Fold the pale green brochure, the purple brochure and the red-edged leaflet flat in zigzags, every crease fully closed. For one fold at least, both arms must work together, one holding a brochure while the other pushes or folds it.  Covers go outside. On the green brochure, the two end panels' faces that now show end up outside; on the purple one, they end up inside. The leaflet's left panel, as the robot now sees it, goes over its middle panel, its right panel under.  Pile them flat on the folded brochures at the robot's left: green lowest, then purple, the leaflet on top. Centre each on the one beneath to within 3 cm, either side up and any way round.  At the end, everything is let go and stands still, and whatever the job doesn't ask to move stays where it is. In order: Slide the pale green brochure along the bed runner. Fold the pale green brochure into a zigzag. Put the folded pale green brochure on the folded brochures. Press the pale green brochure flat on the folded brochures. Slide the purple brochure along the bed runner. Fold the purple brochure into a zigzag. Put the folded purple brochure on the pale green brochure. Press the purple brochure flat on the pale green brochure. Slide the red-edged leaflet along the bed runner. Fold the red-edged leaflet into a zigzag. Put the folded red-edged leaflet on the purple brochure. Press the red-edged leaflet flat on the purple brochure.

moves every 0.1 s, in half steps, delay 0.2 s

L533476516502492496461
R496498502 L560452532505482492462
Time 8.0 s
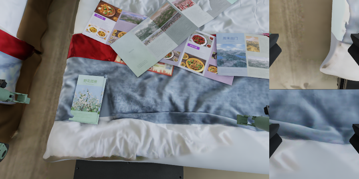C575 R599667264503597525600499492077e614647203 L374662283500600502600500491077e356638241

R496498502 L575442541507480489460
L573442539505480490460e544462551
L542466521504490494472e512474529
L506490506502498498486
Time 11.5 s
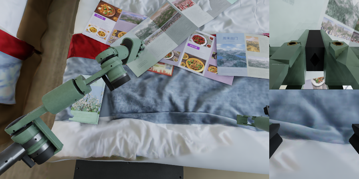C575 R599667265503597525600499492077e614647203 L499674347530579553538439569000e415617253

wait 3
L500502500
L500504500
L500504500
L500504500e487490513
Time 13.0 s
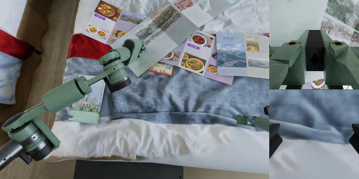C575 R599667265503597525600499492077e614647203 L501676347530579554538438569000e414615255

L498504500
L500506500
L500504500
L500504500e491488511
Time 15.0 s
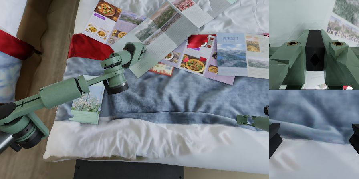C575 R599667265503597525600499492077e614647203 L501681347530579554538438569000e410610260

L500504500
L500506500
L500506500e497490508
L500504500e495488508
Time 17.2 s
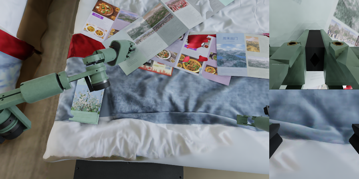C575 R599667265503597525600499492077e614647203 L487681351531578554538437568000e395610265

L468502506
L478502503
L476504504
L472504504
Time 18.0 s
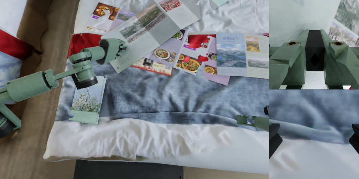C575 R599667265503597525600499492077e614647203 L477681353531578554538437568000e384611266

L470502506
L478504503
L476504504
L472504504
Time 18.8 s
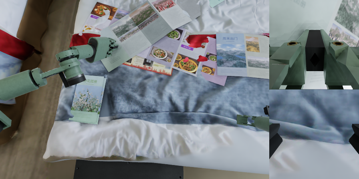C575 R599667265503597525600499492077e614647203 L466681355532578555538437568000e375611266

L468504504
L476504502
L476506502
L472504502
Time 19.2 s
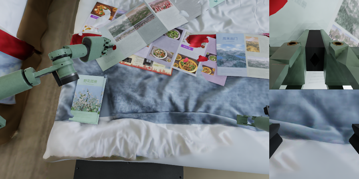C575 R599667265503597525600499492077e614647203 L460682356531578555538437568000e370612266

L468504502
L468506502
L468506502
L466504502
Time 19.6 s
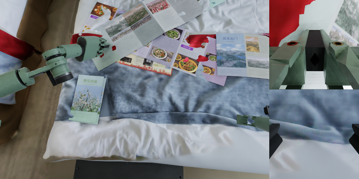C575 R599667265503597525600499492077e614647203 L455682357532578555538437568000e365612265

L468506502
L478506501
L478504501
L472504500
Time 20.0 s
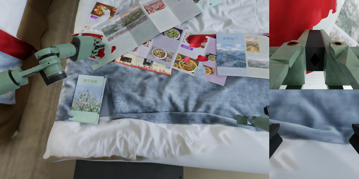C575 R599667265503597525600499492077e614647203 L450682357532578555537437568000e361612265

L466506500e477510489
L466506502e479510489
L468508500
L468506500
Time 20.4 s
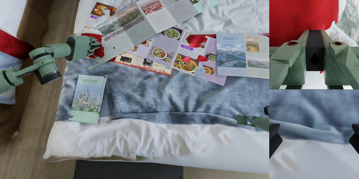C575 R599667265503597525600499492077e614647203 L445682358532577555537437568000e357612263

L468506500
L474506502
L478506499
L476506500
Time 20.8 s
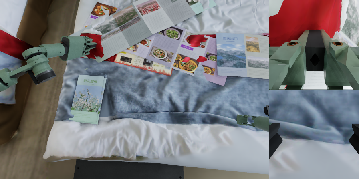C575 R599667265503597525600499492077e614647203 L439682358532577555537437568000e353613262

L474506500
L478506499
L480506499
L482506499
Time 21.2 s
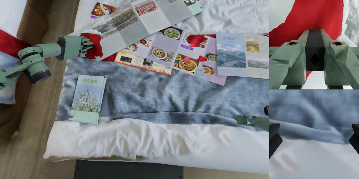C575 R599667265503597525600499492077e614647203 L436682358532577555537436568000e350612261

L482506499
L484506499
L484506499
L486506499
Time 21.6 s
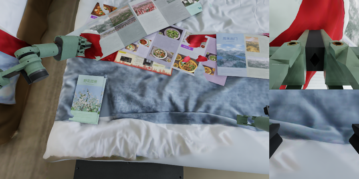C575 R599667265503597525600499492077e614647203 L433682359532577555537436568000e348612261

L486504499
L488504499
L490506499
L490504499
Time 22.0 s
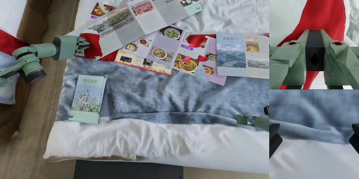C575 R599667265503597525600499492077e614647203 L431683359532577555537437568000e346612260

L490504499
L490506499
L492504499
L492504499
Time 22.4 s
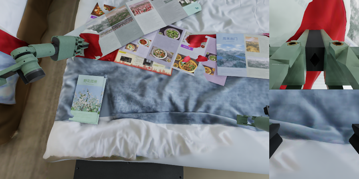C575 R599667265503597525600499492077e614647203 L430683359532577555537437568000e345612260

L490504501
L490504499
L490504499
L492504499
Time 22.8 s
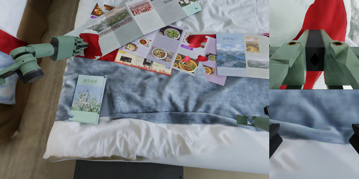C575 R599667265503597525600499492077e614647203 L428683359532577555537437568000e345612260

L494504498
L492504499
L494504498
L494504500
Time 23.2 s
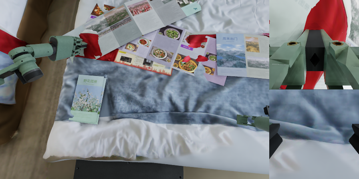C575 R599667265503597525600499492077e614647203 L427683359532578555537437568000e344612260

L496504500
L498504498
L498504498
L500500500
hold
L498500500
hold
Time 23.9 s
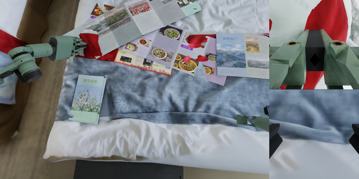C575 R599667265503597525600499492077e614647203 L427683359531578555537437568000e344611260

hold
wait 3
L474476504514496497515
L451450509528492492515
L439444512534490492529
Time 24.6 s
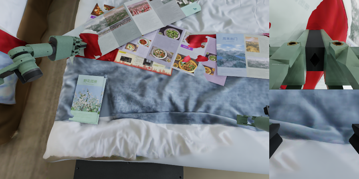C575 R599667265503597525600499492077e614647203 L426682359531577556537436567000e342612258

L441444512534490494518
L442446508532490494526
L443446510532490494517
L466474504518496497511
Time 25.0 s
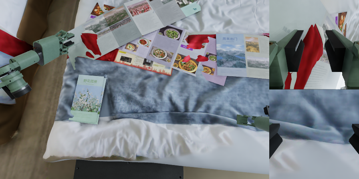C575 R599667265503597525600499492077e614647203 L414670361530560574528420553030e331618247

L490498499
Le504508496
Le506508496
hold
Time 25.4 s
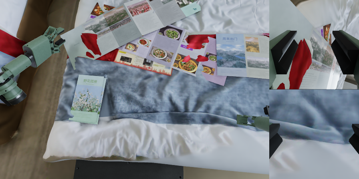C575 R599667265503597525600499492077e614647203 L407665362529550582524414545043e326623240

L502496504e504506498
L511486515506504496500e514516495
L520474531511506491500e525530488
L521468541515508489500e539544481
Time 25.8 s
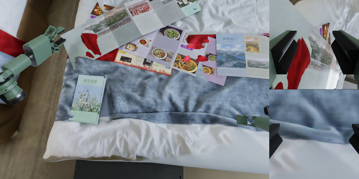C575 R599667265503597525600499492077e614647203 L408664363530549582524413543043e328625239

L513464545519508487500e548554475
L497472548523504484500e558562466
L479486544525500486500e567564459
L458512533525496488500e573566451
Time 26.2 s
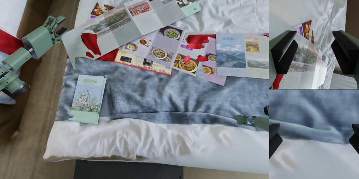C575 R599667265503597525600499492077e614647203 L412656372538535586519406530043e336633235

L445536518521490489500e577562447
L434564500520486493500e578558443
L431586481516484495500e578550439
L431598465512480495500e572542439
